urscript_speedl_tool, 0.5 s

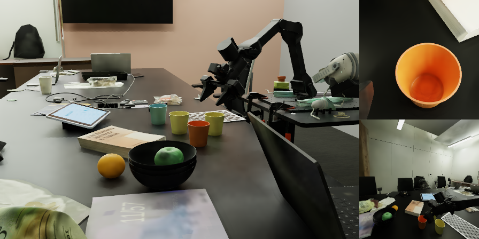R 107 244 1202, -60 68 -42, -57 0 82, 85. Camera 400, 0 25 97, 100 0 0

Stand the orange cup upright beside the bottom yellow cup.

halt
